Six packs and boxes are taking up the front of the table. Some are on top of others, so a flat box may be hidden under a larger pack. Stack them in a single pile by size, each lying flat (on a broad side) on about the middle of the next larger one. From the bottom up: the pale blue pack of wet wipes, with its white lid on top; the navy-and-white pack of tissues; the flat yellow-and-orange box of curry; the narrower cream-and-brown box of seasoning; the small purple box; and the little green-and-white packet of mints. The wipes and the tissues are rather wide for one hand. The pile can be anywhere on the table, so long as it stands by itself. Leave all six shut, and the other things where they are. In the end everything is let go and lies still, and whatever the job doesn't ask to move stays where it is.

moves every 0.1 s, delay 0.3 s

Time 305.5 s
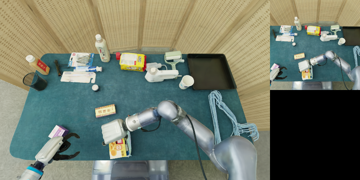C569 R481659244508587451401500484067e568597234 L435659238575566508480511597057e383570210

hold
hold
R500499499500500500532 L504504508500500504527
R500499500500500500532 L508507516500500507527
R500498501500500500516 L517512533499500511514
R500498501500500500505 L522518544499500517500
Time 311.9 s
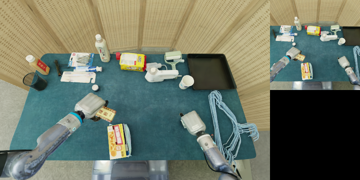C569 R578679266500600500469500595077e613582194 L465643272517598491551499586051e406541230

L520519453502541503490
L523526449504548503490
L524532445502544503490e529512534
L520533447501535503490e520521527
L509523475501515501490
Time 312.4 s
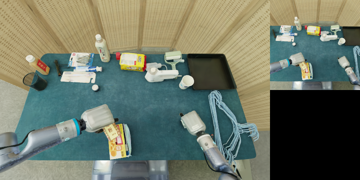C569 R578679266500600500469500595077e613582194 L475643255511598484589498546051e397542223

L502515496
L499509500
L500503500
hold
hold
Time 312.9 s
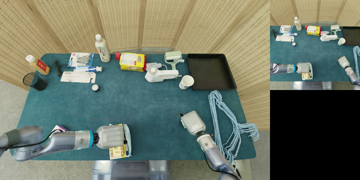C569 R578679266500600500469500595077e613582194 L480654241503598482598500518051e403549232

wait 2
L499500500500500500533
L499499500500500500533
L500498500500500500517
L500497500500500500505
L496484500500498500500
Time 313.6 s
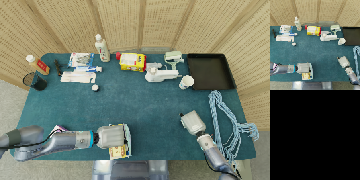C569 R578679266500600500469500595077e613582194 L480654242503598482598500518069e403548231

L492470500500495500500
L471473504501488500515
L451482506501482500515
L439497507500480501508
L439505505499483500500
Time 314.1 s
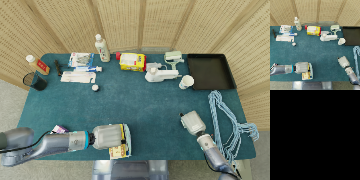C569 R578679266500600500469500595077e613582194 L477647242505598483597500524074e401542227

L438509505499484500500
L439509505500484500500
L440510504500484500500
L440512504500484500500
L442517504500484500500
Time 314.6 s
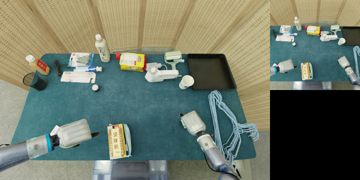C569 R578679266500600500469500595077e613582194 L443647246510598485583500555083e390538210

L444522503500484500500
L448528503499484499500
L451533503499484499500
L455536502500485499500
L457538502500485499500
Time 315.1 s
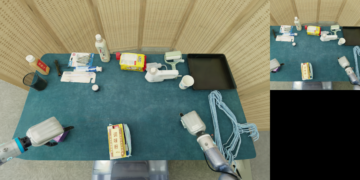C569 R578679266500600500469500595077e613582194 L412657249513599489563500577083e383547203

L470528501500489500500
L482518500500493500500
L492508501500496499500
L498502500
hold
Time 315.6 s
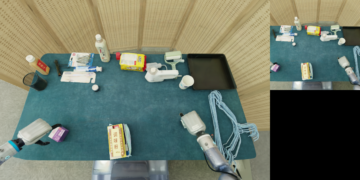C569 R578679266500600500469500595077e613582194 L394673251515599492545500589083e379562201

hold
hold
L500511499
L500523500
L501526499
L501523499
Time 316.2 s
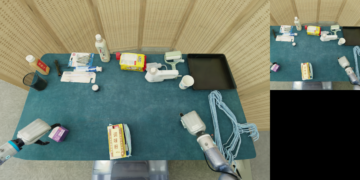C569 R578679266500600500469500595077e613582194 L393675251516598493544500590083e379566200

L501513498500501500460
L502504498500501500460
L500500499500500500479
L500500499500500500479
L500501499500500500479
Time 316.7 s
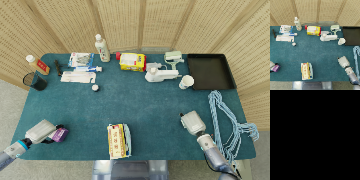C569 R578679266500600500469500595077e613582194 L393684251516598493544500590067e380575200

L500493499
L500486500
L498474501
L499466501
L499478503
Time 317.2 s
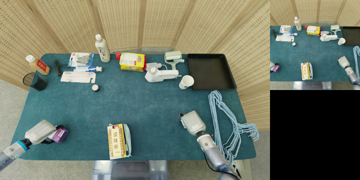C569 R578679266500600500469500595077e613582194 L393682250516598492544500590067e379573200

L499494502
hold
hold
hold
L511491500500504500490
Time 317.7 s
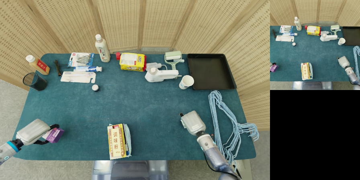C569 R578679266500600500469500595077e613582194 L393673250516598493543500590066e379561200

L522481499500508500490
L535468498500513501490
L544461495500517501490
L550461495500519500490
L551465495500518501490
L556471495500518501490
L558476495500519501490
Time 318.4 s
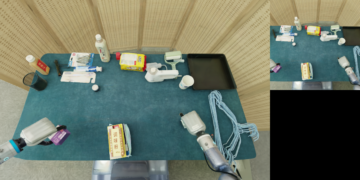C569 R578679266500600500469500595076e613582194 L413657248514598489564500577066e383548204

L560482494500519500490
L562485494501518500490
L563487494501518500490
L562487495500518501490
L563488495500519501490
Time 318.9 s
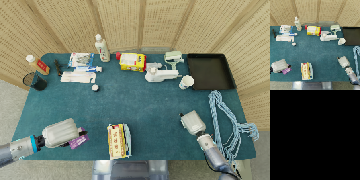C569 R578679266500600500469500595076e613582194 L444645245510598485586500552066e392536211

L565489494501521500490
L552503494501516500490
L540514496501511500490
L519517499500504501490
L506513500
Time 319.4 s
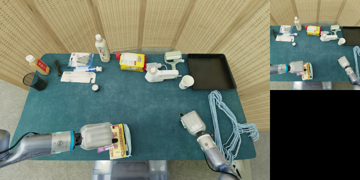C569 R578679266500600500469500595076e613582194 L476641242504598483598499521066e401535223

L499508501
L500503500
hold
hold
hold
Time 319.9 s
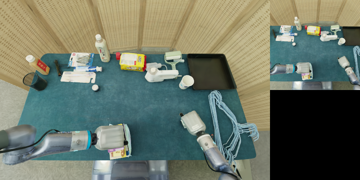C569 R578679266500600500469500595076e612582194 L481646241503599483599500517066e404541229

hold
R499511500 L499500501500500500524
R499521500 L499499501500500500524
R499522498 L500498500500500500513
R499518498 L500497500500500500505
R499510499500500500460 L498480500
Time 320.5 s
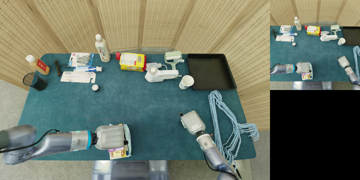C569 R578682266500600501470499595076e612585194 L481646242503598483598500517077e404540229

R499504498500500500460 L495463500
R499495498500500500481 L473462499
R499487499500500500490 L450468498
R500475500500500500490 L435488498
R501465501500500500490 L432504496
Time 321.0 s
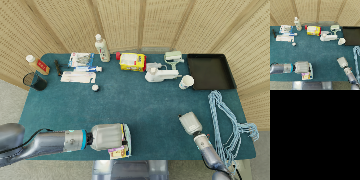C569 R578686266500600500470500595043e611587194 L476634241504598482598500518079e404532223

R500477501 L431511493
R500493501 L433510493
L453508493
L472505494
L489501497
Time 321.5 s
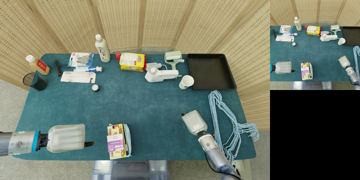C569 R578675266500600501470499595043e613580194 L441634241502599484598500518079e399528214

L495500498
L500499498
hold
hold
R490491497500494500490
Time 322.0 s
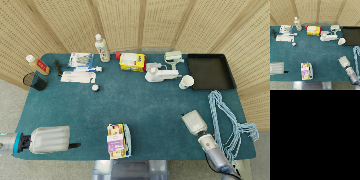C569 R578675266500600500470500595043e613578194 L434636240503599483598500518079e396531213

R480481495500488500490
R467467492500478500490
R458458490500472500490
R454454490501469498490
R452456489501469498490
R449461488502471498490
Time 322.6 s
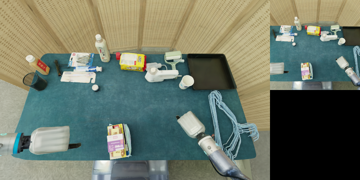C569 R567666263498600499449500586043e614570195 L434636239503599483598500517079e396531213

R447466488503472497490
R442473487502475499490
R441478486501477499490
R439481484500479499490
R437481485501479499490
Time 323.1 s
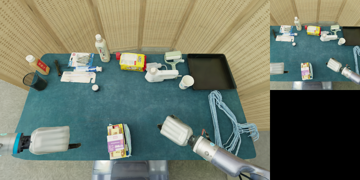C569 R537645255499600500412499547043e609551204 L434636239503599483598500517079e396531213

R435482484500479501490
R435482484501479501490
R437484486502477500490
R436485484501476500490e434471537
R448497489503480499490
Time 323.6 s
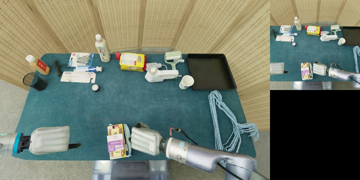C569 R505636247500600500401500511043e595547220 L434636239503599483598500517079e396531213

R459511491502487500490
R479517495500494500490
R493515497
R500508500
R500503500
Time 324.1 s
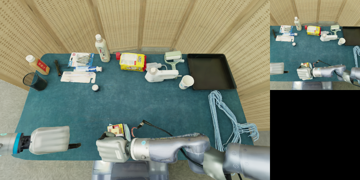C569 R481636241500600500401500484043e575543234 L434636239503599483598500517079e396531213

hold
hold
R500500501500500500536
R500499501500500500536
R500498500501500500519
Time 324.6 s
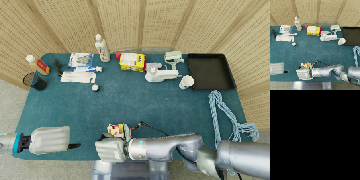C569 R481638241500600500401500483043e574546236 L434636239503599483598500517079e396531213

R500497500500500500506
R508481500
R516466502
R538466504
R558473504
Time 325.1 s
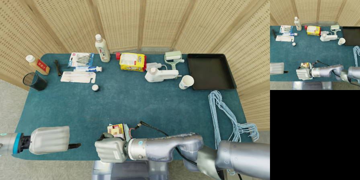C569 R482635241500600498401500484066e575542233 L434636239503599483598500517079e396531213

R569491505
R569504504
R555514503
R539518502
R519511499
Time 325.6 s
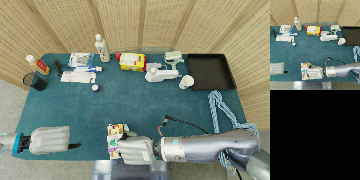C569 R509626242499600500401499483067e582529221 L434636239503599483598500517079e396531213

R506504499
hold
hold
hold
hold
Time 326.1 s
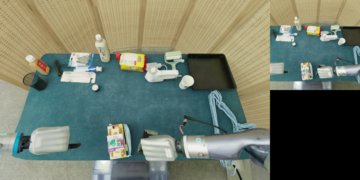C569 R519630243500600500401500484067e587531219 L434636239503599483598500517079e396531213

hold
hold
hold
hold
hold
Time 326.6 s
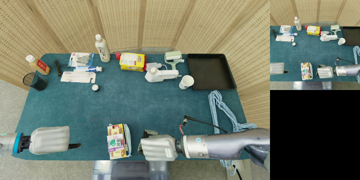C569 R519630243500600500401500484067e587531219 L434636239503599483598500517079e396531213

hold
hold
hold
hold
hold
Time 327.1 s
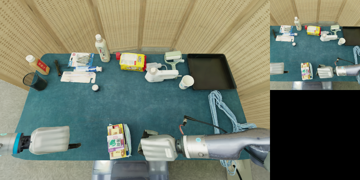C569 R519630243500600500401500484067e587531219 L434636239503599483598500517080e396531213

done
